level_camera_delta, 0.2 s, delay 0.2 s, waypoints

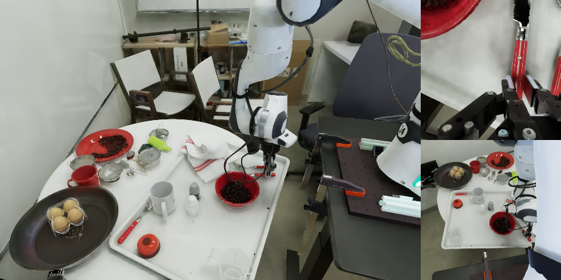R 234 701 726, 4 100 -9, -3 9 100, 15. Camera 731, 0 59 80, 100 0 0

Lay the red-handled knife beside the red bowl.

R504507499502499500485
